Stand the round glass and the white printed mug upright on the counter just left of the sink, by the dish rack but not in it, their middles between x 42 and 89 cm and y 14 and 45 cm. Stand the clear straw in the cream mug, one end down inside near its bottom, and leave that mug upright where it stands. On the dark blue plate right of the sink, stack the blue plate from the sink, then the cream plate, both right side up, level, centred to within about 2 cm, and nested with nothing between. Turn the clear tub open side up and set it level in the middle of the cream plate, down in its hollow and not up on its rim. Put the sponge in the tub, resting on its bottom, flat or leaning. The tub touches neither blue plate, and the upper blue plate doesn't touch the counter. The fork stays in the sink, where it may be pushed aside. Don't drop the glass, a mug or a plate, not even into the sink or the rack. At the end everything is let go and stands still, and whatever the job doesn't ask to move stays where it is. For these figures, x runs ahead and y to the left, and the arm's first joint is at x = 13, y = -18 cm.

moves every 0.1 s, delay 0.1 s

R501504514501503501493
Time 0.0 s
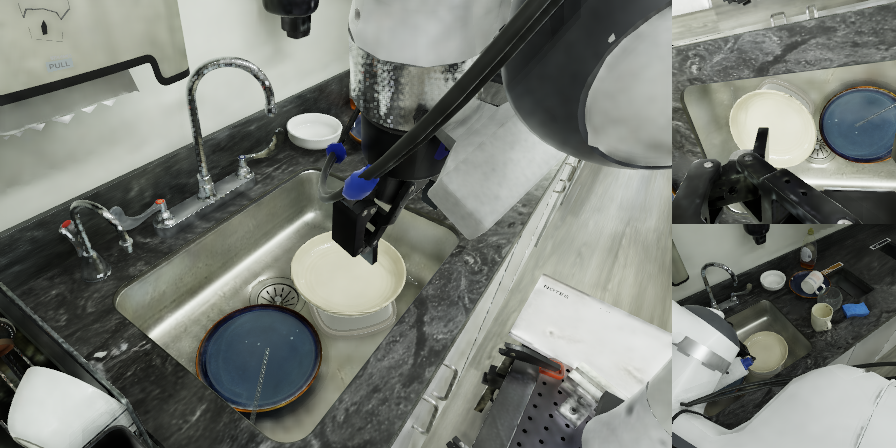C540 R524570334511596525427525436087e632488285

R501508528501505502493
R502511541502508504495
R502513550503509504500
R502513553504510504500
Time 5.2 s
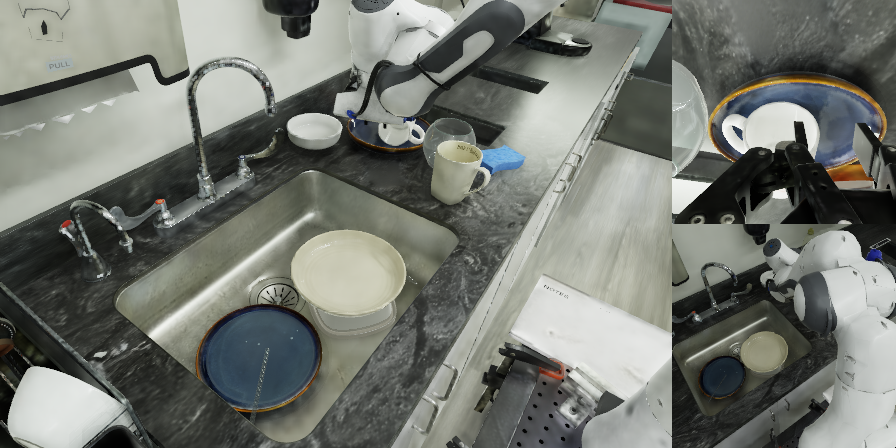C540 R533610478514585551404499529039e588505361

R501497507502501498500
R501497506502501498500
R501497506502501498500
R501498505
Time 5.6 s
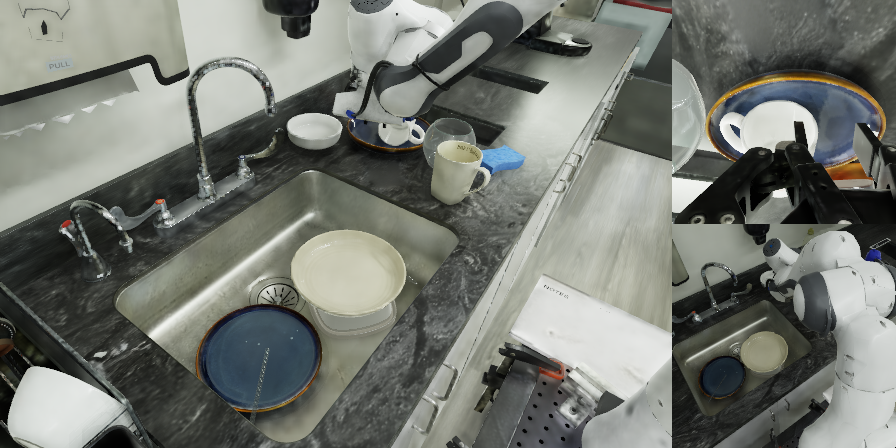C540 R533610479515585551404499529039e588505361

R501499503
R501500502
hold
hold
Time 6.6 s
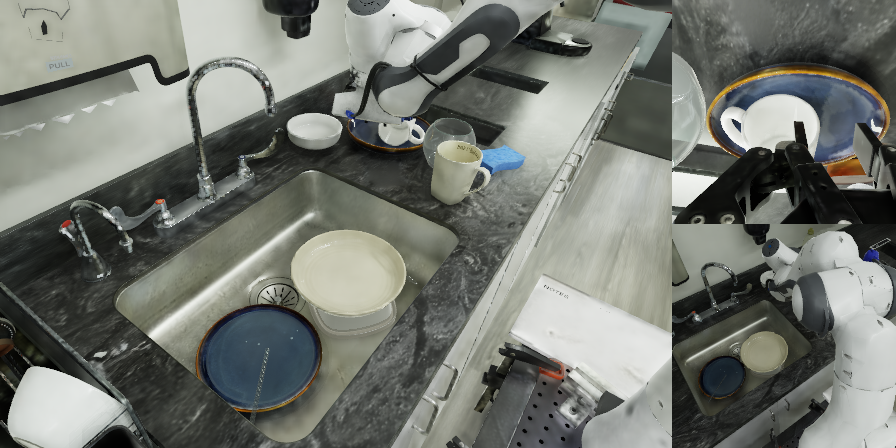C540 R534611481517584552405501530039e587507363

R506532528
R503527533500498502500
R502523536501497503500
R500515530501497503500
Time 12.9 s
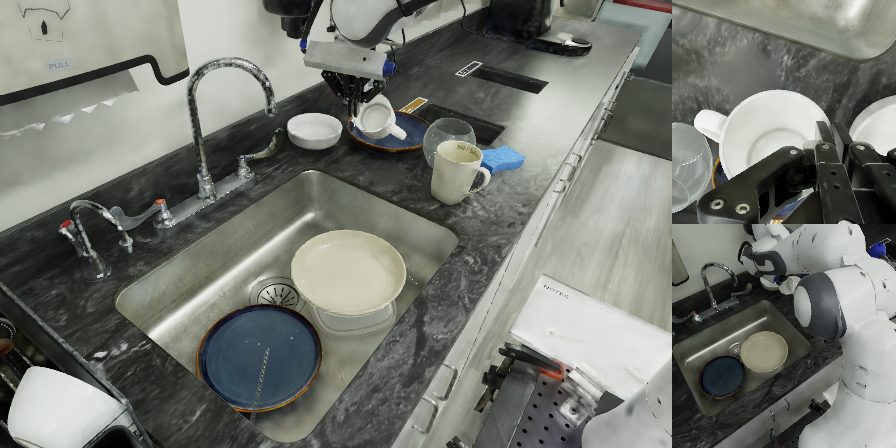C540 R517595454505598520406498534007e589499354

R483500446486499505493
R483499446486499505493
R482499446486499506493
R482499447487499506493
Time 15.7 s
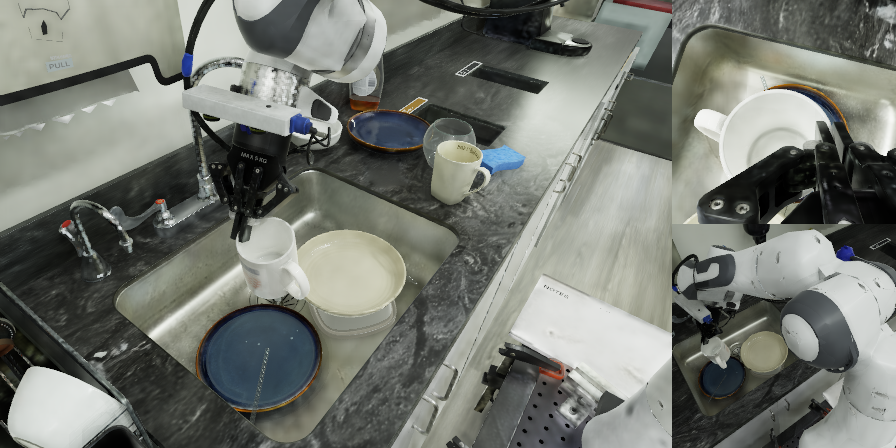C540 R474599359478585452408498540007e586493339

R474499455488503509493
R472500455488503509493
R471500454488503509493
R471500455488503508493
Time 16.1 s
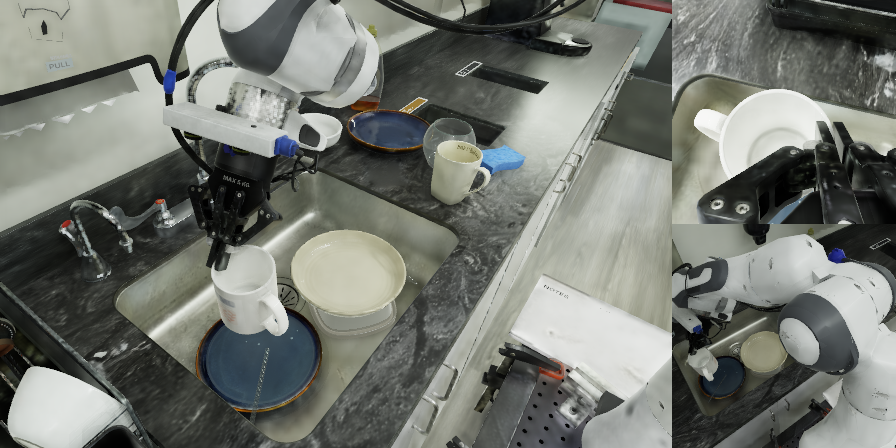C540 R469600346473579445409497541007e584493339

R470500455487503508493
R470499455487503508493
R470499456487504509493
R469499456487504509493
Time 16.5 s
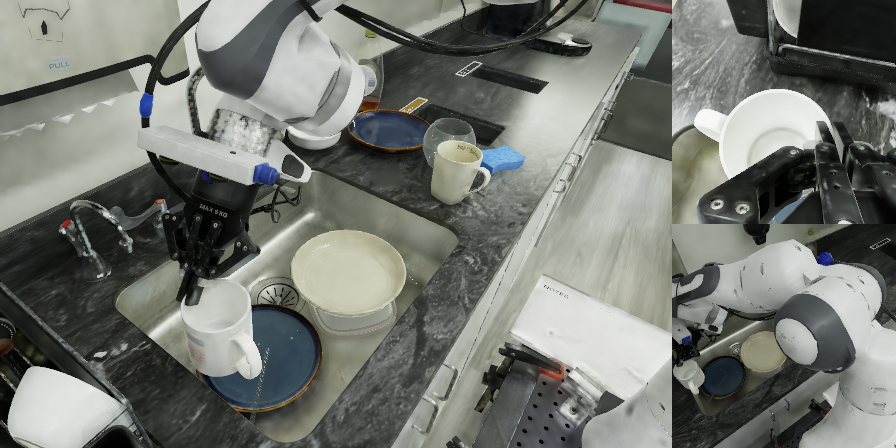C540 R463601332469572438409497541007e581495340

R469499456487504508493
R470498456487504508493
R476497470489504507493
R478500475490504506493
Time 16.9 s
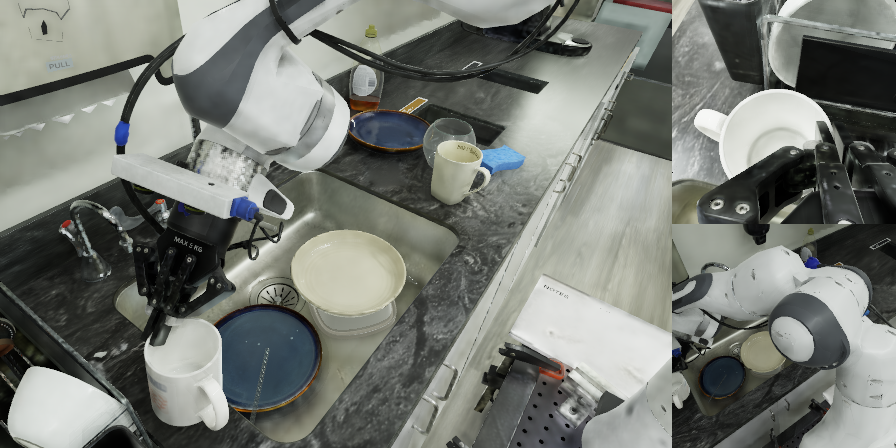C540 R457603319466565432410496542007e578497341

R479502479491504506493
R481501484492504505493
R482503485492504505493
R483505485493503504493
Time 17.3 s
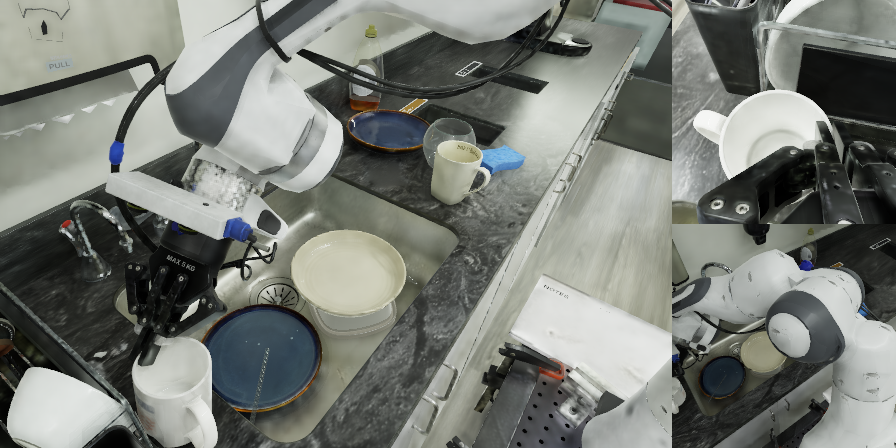C540 R455606318464563431410496543007e576499343

R484503486493503504493
R485503486493503504493
R485502488494503503493
R485501488494503503493
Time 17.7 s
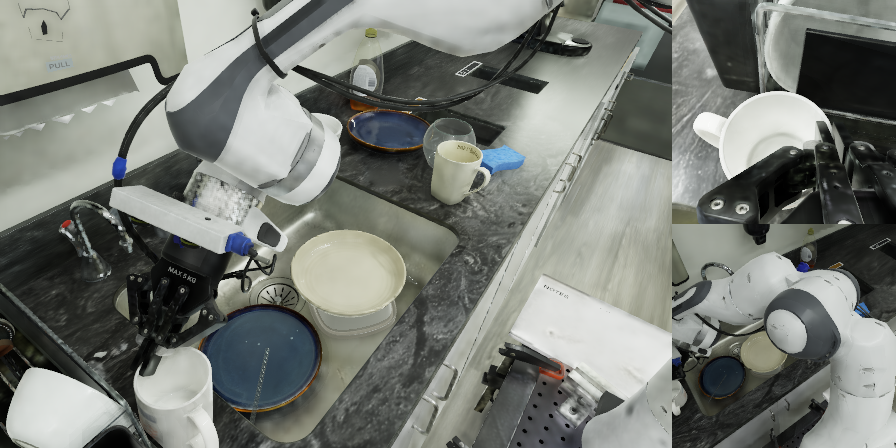C540 R455610317464562431410496543007e575501345

R485499489494503503493
R485500489494503503493
R486502490494503503493
R486504490494503503493
R486506490494503503493
R486506490495503503493
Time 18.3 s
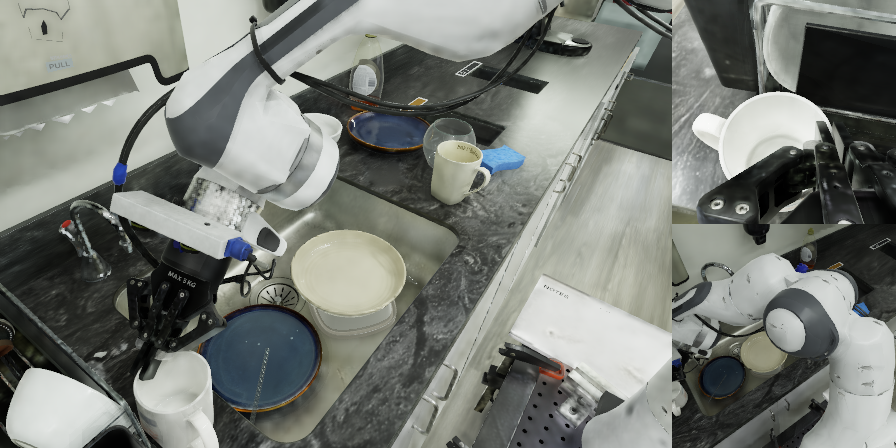C540 R455611317464562431410496543007e574502346

R486506490495503503493
R487505490495503503528
R488505490495503503528
R488505491495502503527
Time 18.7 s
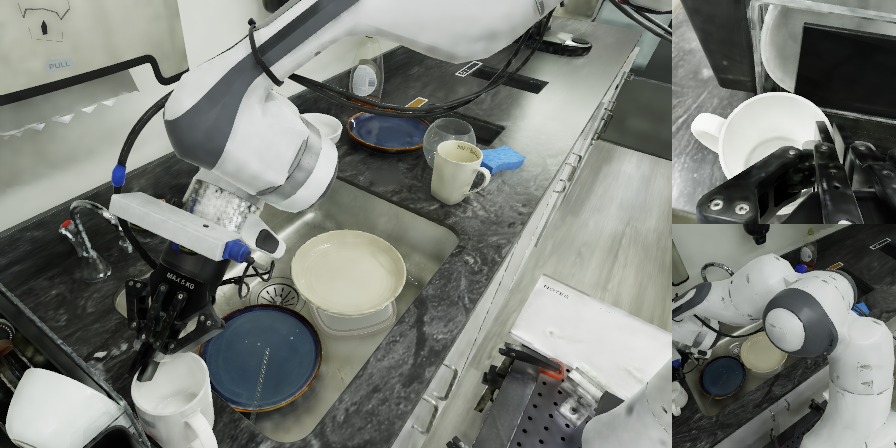C540 R454611315463562430410496543017e573502346

R488503495495503503518
R490500499496503503509
R492497502498502502500
R495496502
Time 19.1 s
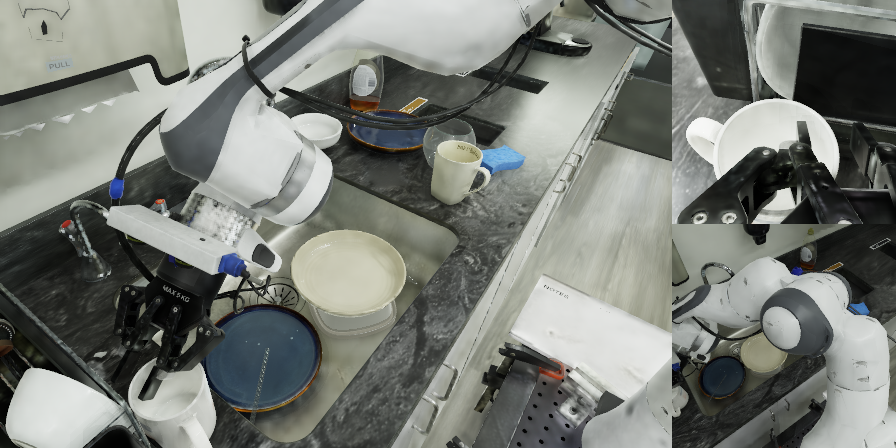C540 R452613314461558429411496545035e572504347

R498495501
R500496500
R502498500
R503499501
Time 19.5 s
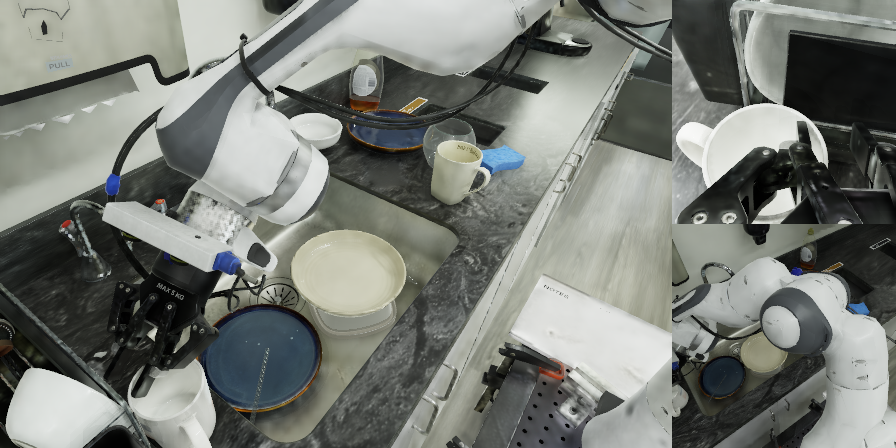C540 R451612314460558429411495546035e572505348

R503499501
R503500501
R503500500
R503500500
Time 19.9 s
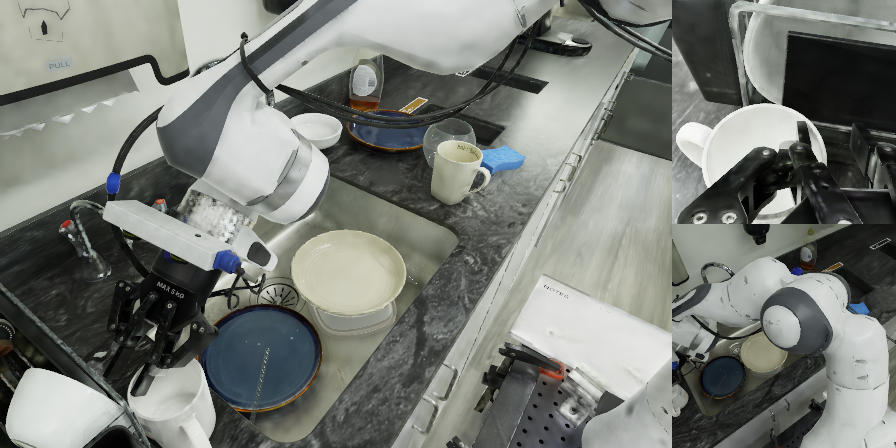C540 R451612314460558429411495546035e572505348

R503500500
R503500500
R503501500
R503501500
R503500500
R503500500
R503500500
R502500500
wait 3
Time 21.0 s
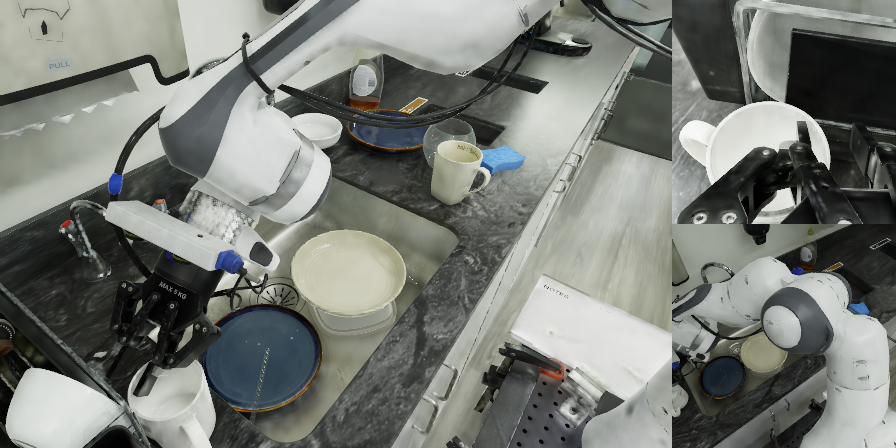C540 R451612314460558429411495546035e572504348

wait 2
R503490504499500500494
R505479509499500500494
R509470514
R513465518500499500500
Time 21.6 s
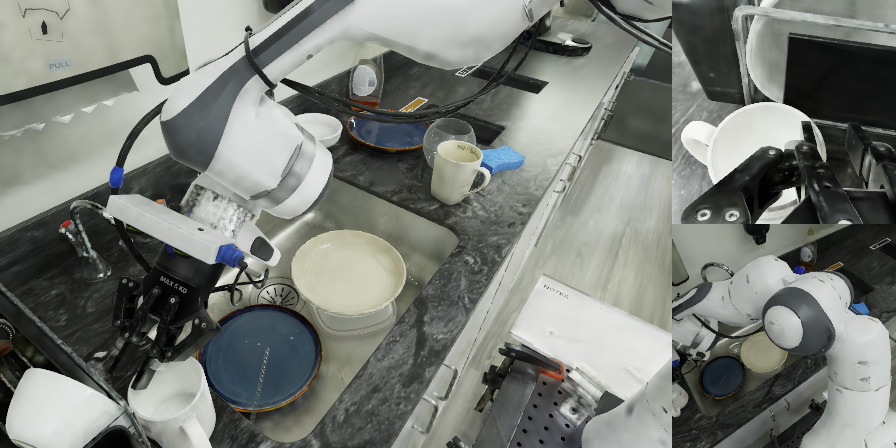C540 R452609316460558429412495546029e574502347

R519474525502496499500
R525485530504494498500
R529495535505493496500
R530501538505492496500
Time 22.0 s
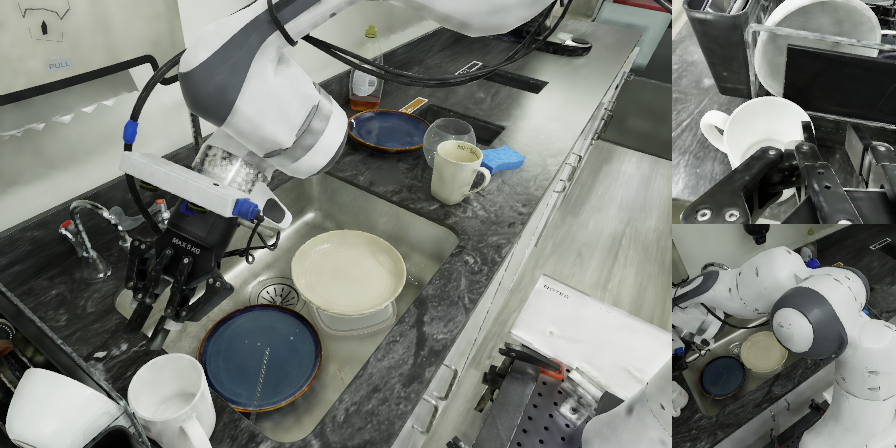C540 R457602325462560430410495543029e579499345

R529508538505491496500
R526513536505491496500
R521520533505490497500
R517525531505490498500
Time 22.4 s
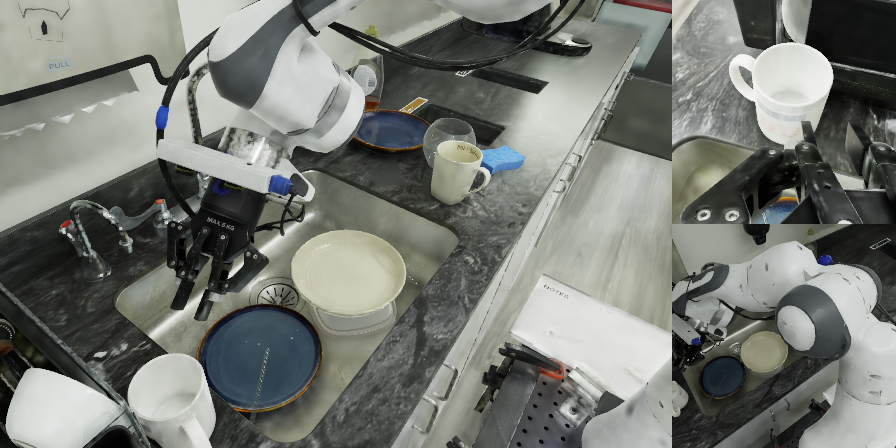C540 R467606336470566431407497537029e581498346

R513530528505489499500
R509535525504489499500
R507540523504489500500
R504544521503489500500
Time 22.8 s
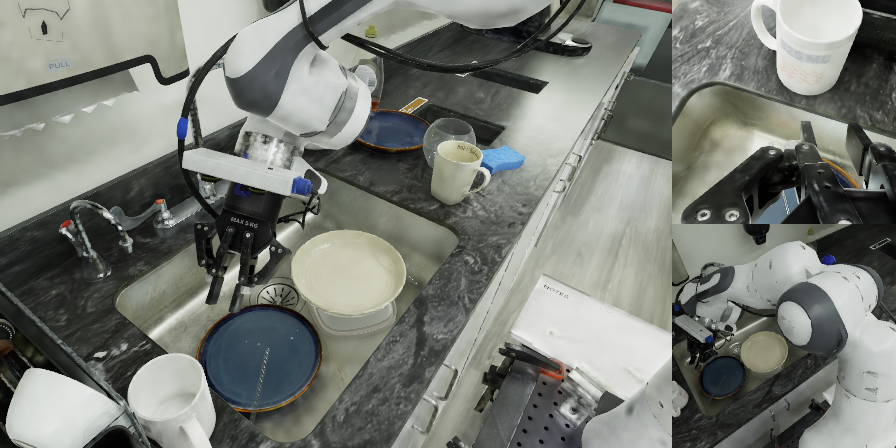C540 R474614344478572434405498530029e580500349

R503546520503488500500
R501548519504488500500
R499549519504489500500
R499550518505489500500
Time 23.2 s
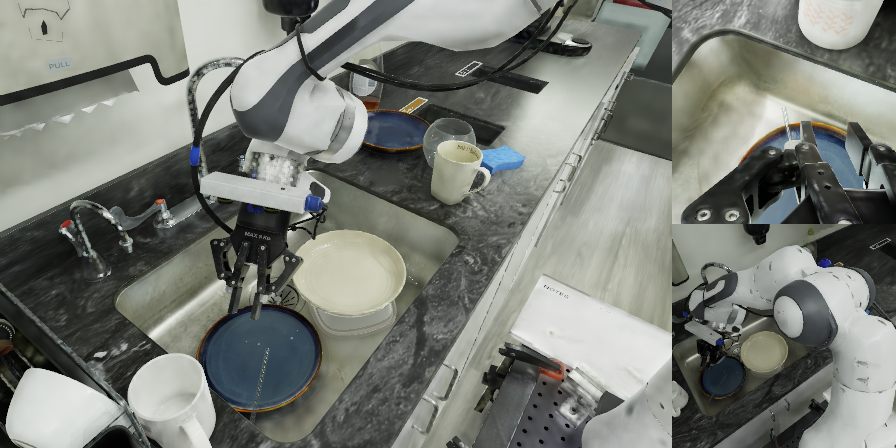C540 R478626349485575436402500522029e577505354

R498551519505490501500
R497553519506490501500
R497551518506490501500
R496547516505491501500
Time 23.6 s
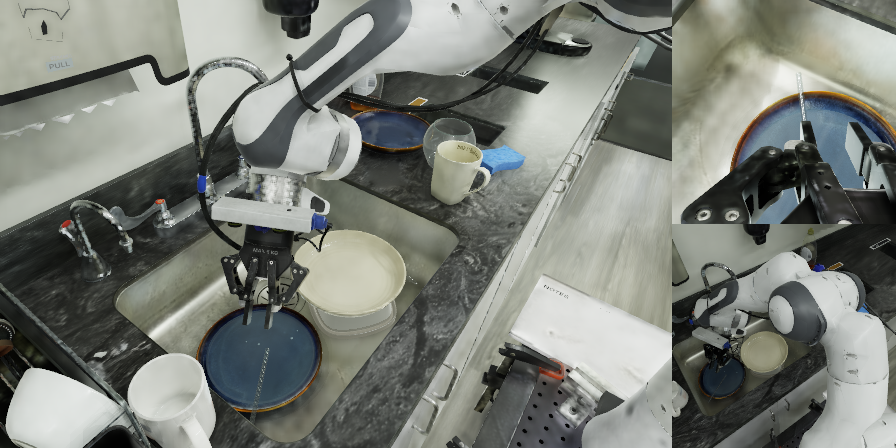C540 R481638354491578439401501515029e574511357

R495542514504492501500
R493532511503493502500
R492528510503494502500
R493526509503494502500
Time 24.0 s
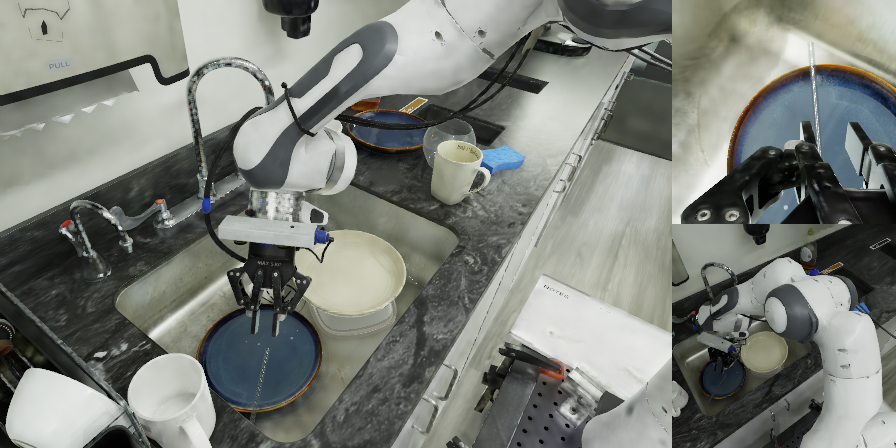C540 R482645356494580440401501511029e571515360

R493526509503494502500
R494525508503494501500
R494525508503495501500
R494524507503495501500
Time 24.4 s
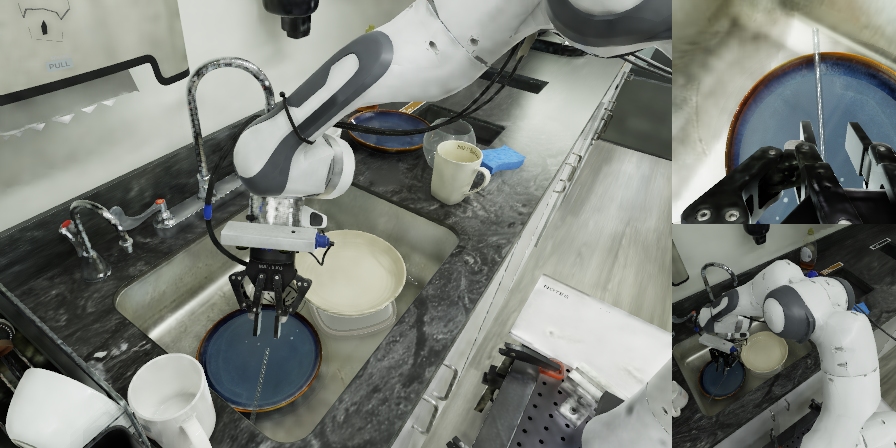C540 R483648358496581441400502509029e570517361

R494524507503495502500
R494524507503495502500
R493521506502495502500
R493518505502495502500
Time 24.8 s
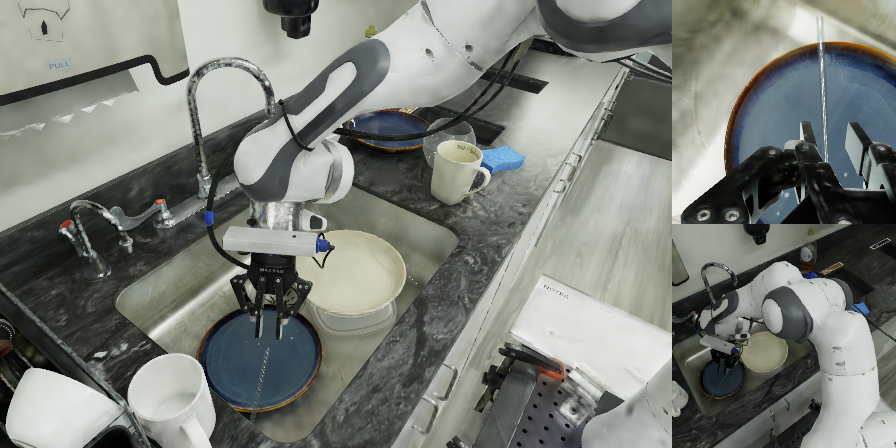C540 R484651359497581442400502508029e569518361

R492516504502496502500
R493515504502496501500
R493515504502496501500
R493515504502496501500
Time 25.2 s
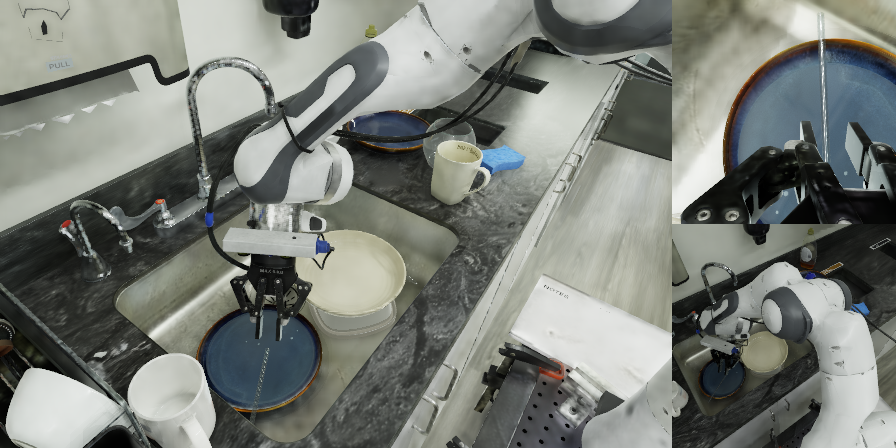C540 R483652359497582443400501507029e568519361

R494513502501497501500
R495510502
R497506502
R499501502
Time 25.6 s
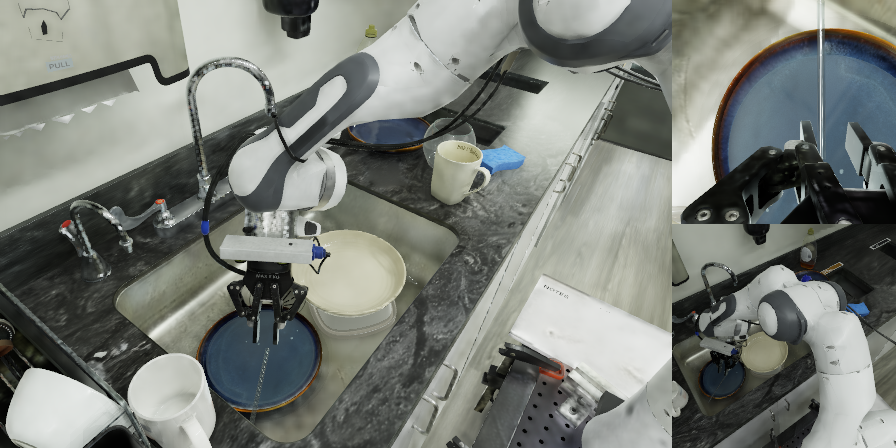C540 R482655359498582443400501504029e566521361

R500498501
R501497500
R502497499
R502497499
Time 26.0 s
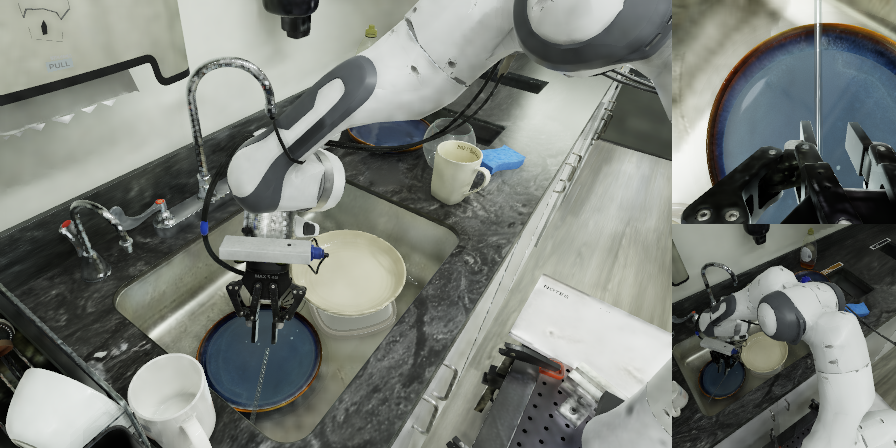C540 R481655360498582443400500504029e566523362

R502497499
R502497498
R502497498
R502497499
R502497499
R502507492
R502516486500499500500
R502524482
R499530481
R498527485
R498522490
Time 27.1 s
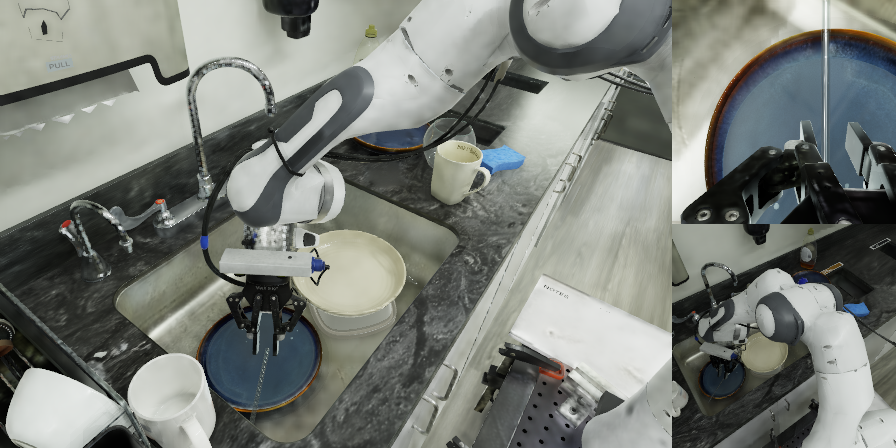C540 R482660355499582443400501503029e564524362

R498517495
R498513497
R498511498
R498509498
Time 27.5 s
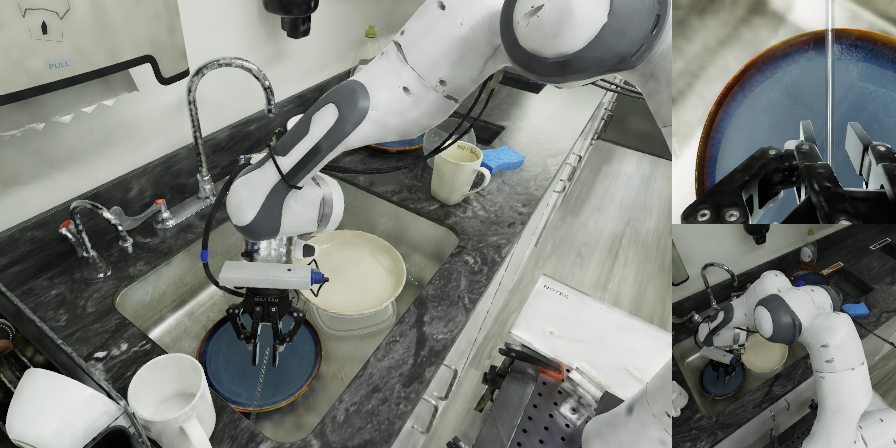C540 R482663354499582443400501503029e563525362

R498509499
R498508499
R498508499501500501471
R498508499501500501471
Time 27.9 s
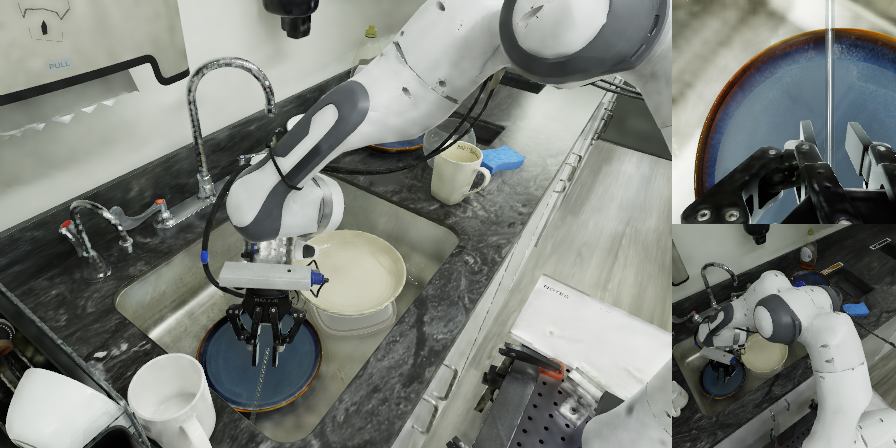C540 R482663354499582443400501503025e563526362

R499507499500500501474
R500506499500500500484
R500503500500500500493
R500503500500500500493
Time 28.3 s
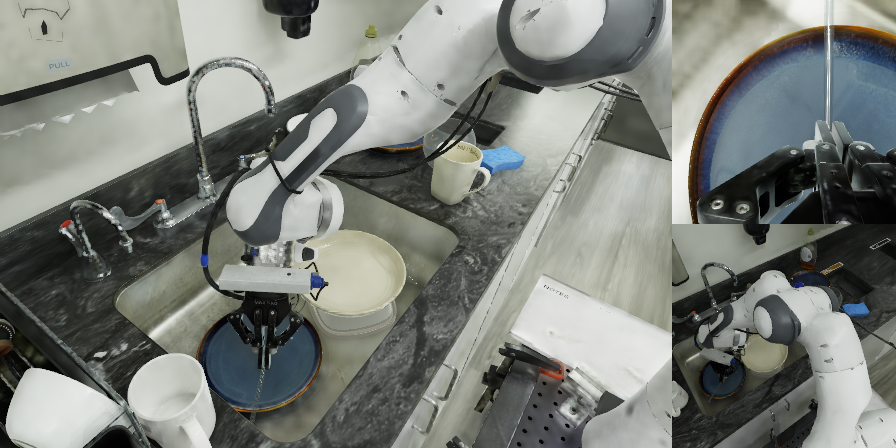C540 R481664353498583444400500503007e563526362

R500503500500500500493
R500503500
R500503500
R500503500
R500503500
R500497500
R500490500
R500480500
R500470500
R500460500
R501452499
R503456497
R506464495
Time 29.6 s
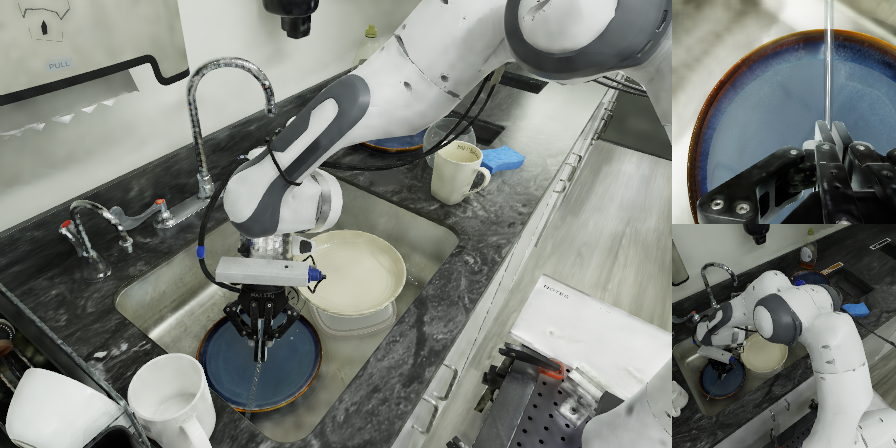C540 R479659355497584445400498502007e564523361

R508473494497501498493
R508478493497502497493
R508480493497502497493
R505481495497502498493
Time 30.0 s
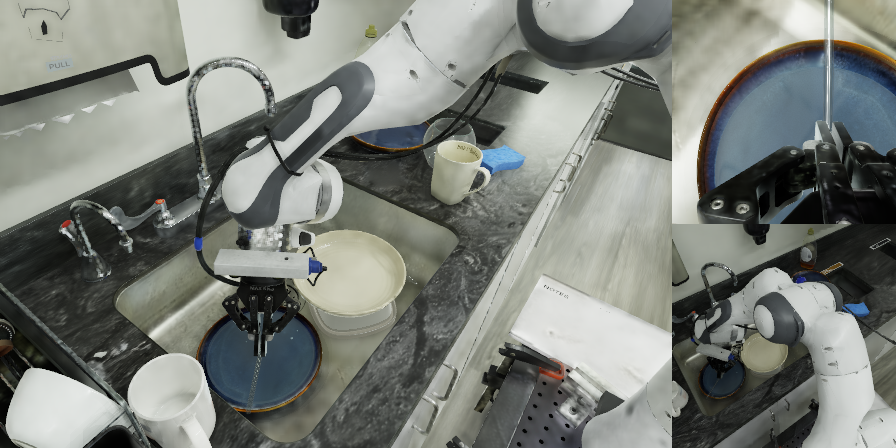C540 R481656354499583445400499502007e565520359

R503485497
R502491499
R501497500
hold
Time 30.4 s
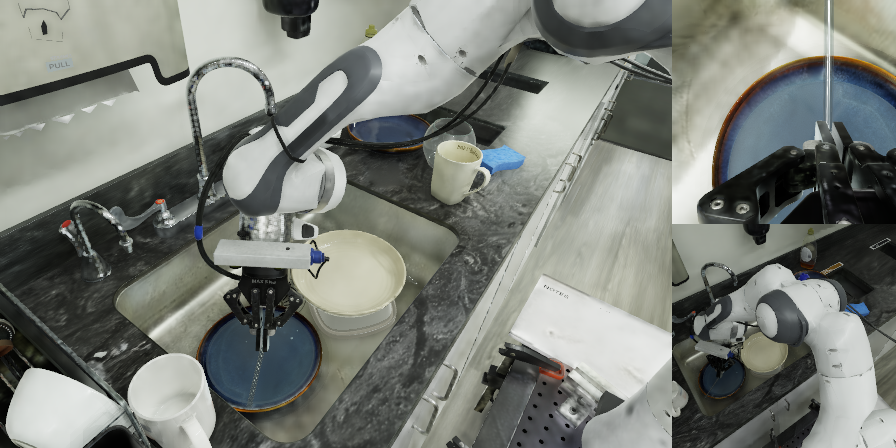C540 R482651354499583444400500503007e567518359

R499503499
R498503500
R497503500
R497502501
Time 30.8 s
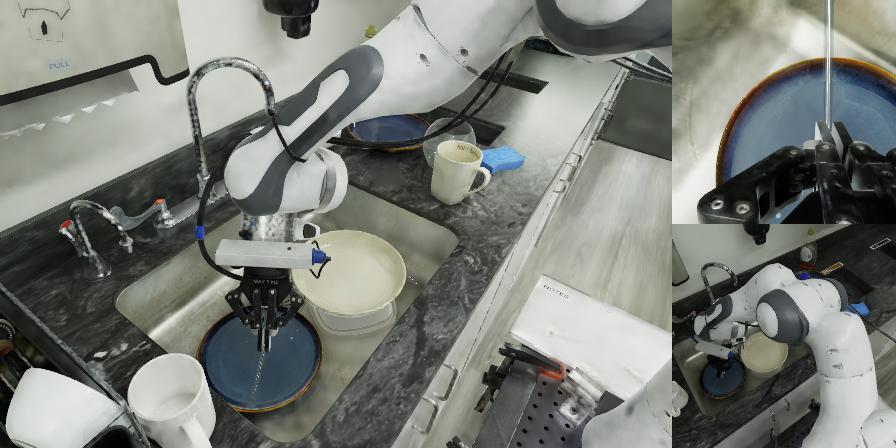C540 R482651353499582443400501503007e567516358

R497502501
R497502501
R497502501
R497502501
R503491507504497502493
R508480513507493504493
R514468520510490505493
R521460524513487505493
R528456524515485505493
R533456522515484504493
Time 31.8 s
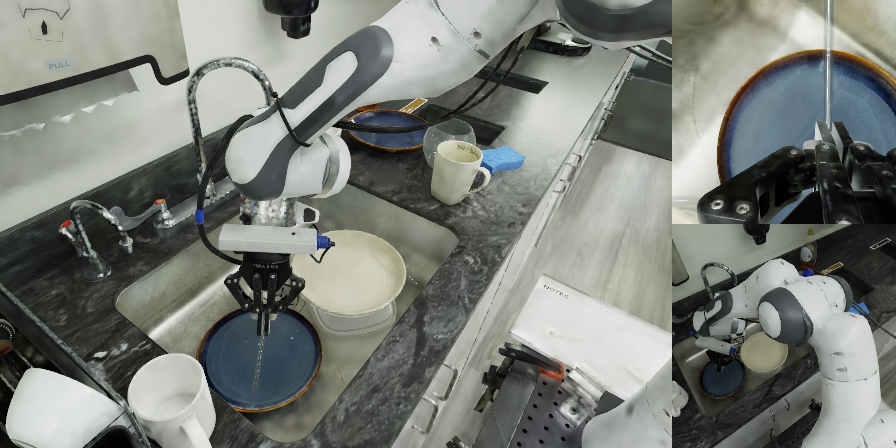C540 R482643359498587450400495495007e571511355

R535456521515484504493
R536458520515484504493
R537458521515484503493
R536459521515484503493
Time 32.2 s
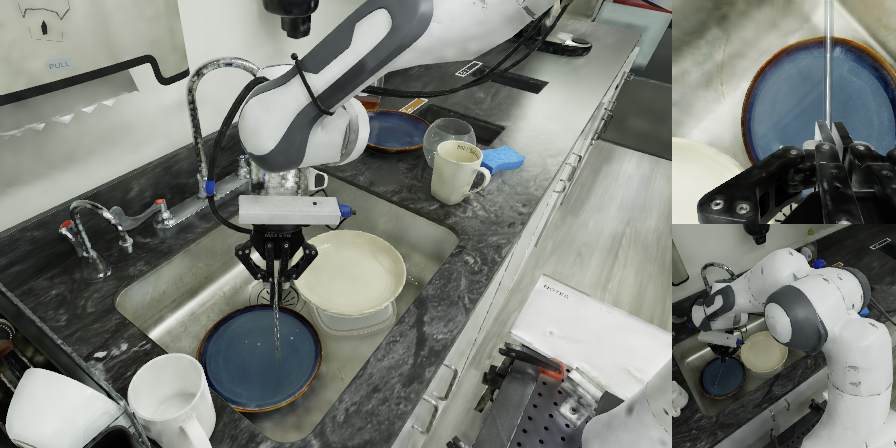C540 R488631365498592461402491482007e577501348

R536458521515484503493
R535458521515484503493
R535458521515484503493
R535458521515484503493
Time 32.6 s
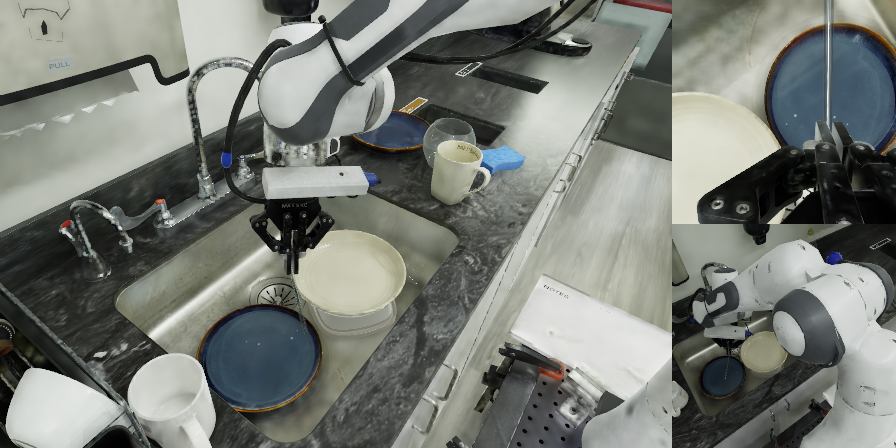C540 R494619372498596472406489469007e584494339

R535459521515485503493
R534459521515485503493
R534459522516484504493
R534459522516484504493
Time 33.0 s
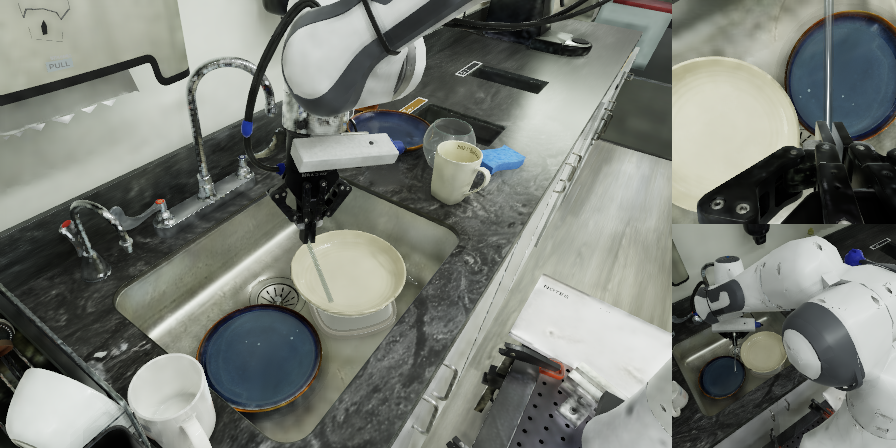C540 R500608377496598483411489456007e591488330

R534460524516484504493
R533461525517485505493
R533463527517485505493
R533464528517485506493
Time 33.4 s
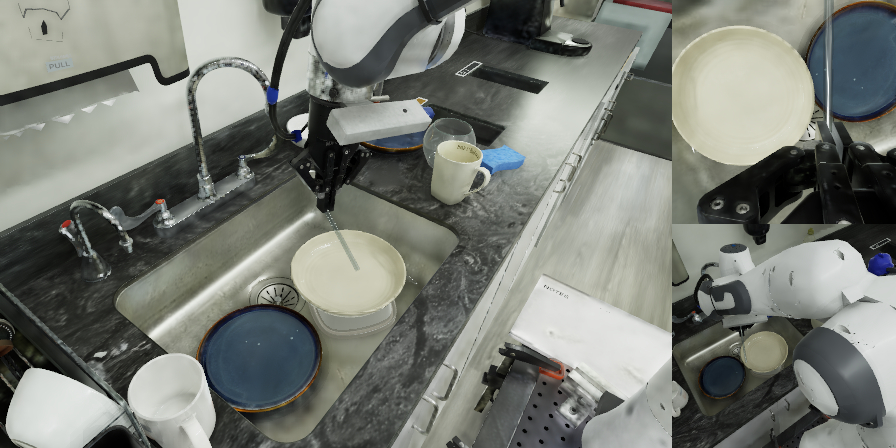C540 R507597384492600494418490444007e598484320

R534465529516485507493
R534466529516484507493
R534468529515484508493
R533469528514484509493
